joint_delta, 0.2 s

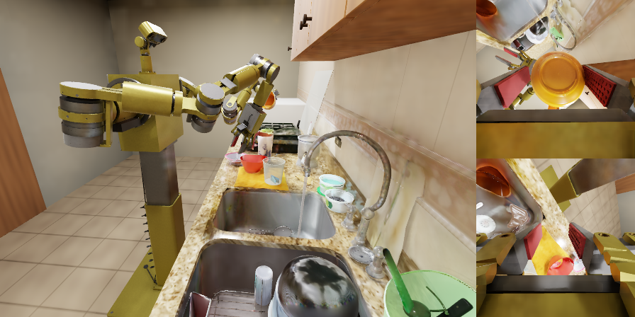R joints -12 114 -149 43 83 -106 13, 373 -4 456, -40 18 -90, -71 56 43, 42. L joints -150 -108 50 -99 -55 132 -100, 508 206 627, 17 -97 -16, 81 5 58, 77. Camera 475 -983 763, -9 93 -34, 100 10 0

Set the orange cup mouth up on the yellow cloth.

R497500496505498501504501 L503488443479466521472495
